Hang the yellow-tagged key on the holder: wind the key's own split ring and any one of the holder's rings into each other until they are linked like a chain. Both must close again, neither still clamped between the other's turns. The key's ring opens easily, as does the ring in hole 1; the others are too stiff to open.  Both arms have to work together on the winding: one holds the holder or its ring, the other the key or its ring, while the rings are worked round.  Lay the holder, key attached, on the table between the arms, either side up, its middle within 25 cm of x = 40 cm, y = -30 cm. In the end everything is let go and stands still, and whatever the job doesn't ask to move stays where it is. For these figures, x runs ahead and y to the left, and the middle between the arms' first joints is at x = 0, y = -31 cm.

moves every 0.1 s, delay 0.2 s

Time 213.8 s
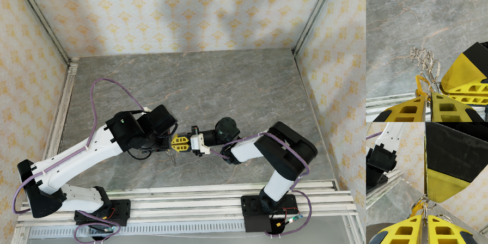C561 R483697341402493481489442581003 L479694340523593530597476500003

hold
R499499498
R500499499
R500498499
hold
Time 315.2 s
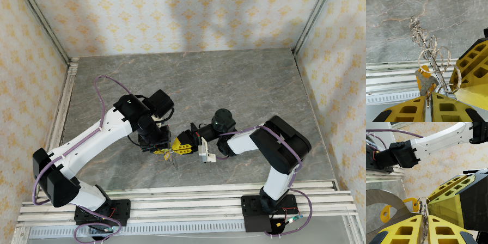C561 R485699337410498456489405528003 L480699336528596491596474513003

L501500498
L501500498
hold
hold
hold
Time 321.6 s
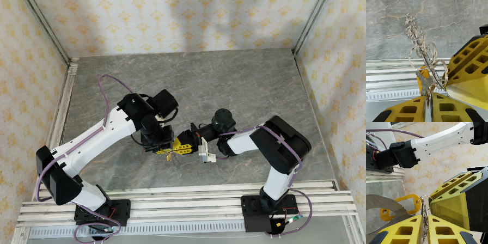C561 R485699337410498456489405528003 L481698335526596490596476515003

L498493501
L498493501
L498494501
L498494501
L498494501
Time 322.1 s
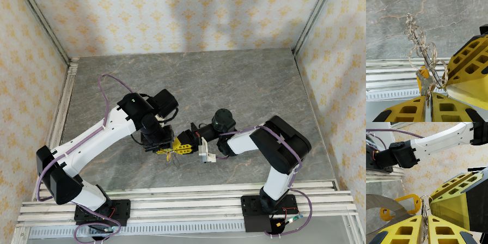C561 R485699337410497456489404527003 L481697335526596490596476515003

L498494501
L499494500
L499495500
L499496500
L500496500
L500496500
L500497500
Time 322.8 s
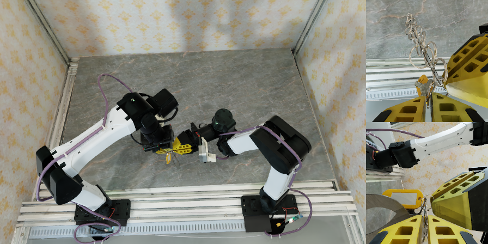C561 R485699337410497456489404527003 L481697335526596490596476515003

L500497500
L500497500
L500497500
L500497500
L500498500
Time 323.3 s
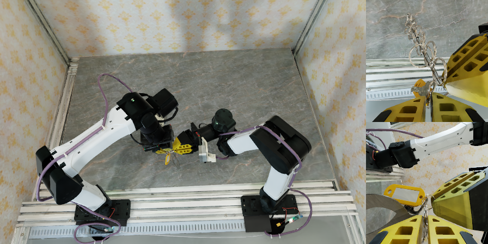C561 R485699337410497456489404527003 L481697335526596490596476514003

hold
hold
hold
hold
hold
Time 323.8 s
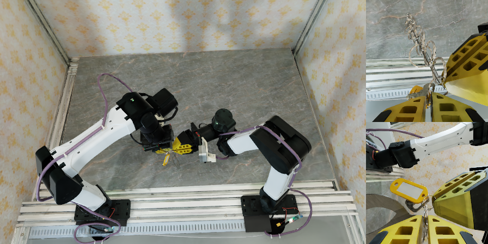C561 R485698337410497456490404527003 L481696335526596491596475514003

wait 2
R499502501496501497498 L499499503503498500500
R499502502492502495498 L499499506506497500500
R499502503490502494498 L498499507507497501500
R499504504488503493498 L498501508508497501500
R499506503486503492498 L499503508508496502500
R499507502485503491498 L499504508509496502500
R500507502485502491498 L499504509509496502500
R500507502486502491498 L499504509510496502500
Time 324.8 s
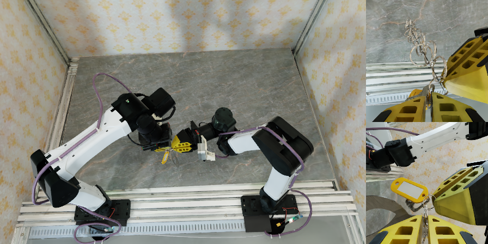C561 R484697339409497460488407534003 L480694337528596498595473514003

R500507502486502492498 L499505509510496502500
R500507502486502492498 L500504510510496502500
R500505502486503492498 L498504511511496503500
R500503502486503492498 L497504512511495504500
R500503502486503493498 L498504512513495504500
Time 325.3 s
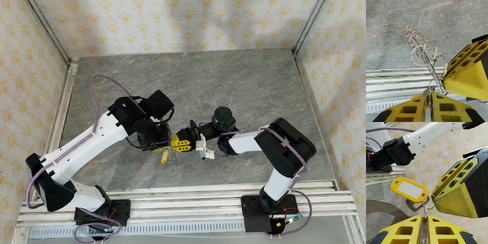C561 R484697340408498462484411542003 L480694338528596505595471514003

R500503503486503493498 L498504512513495505500
R500504503486503493498 L498504513514495505500
R501504503486503493498 L499504513514495505500
R501503503486503494498 L499503514515496505500
R501503503486503494498 L499502514515496505500
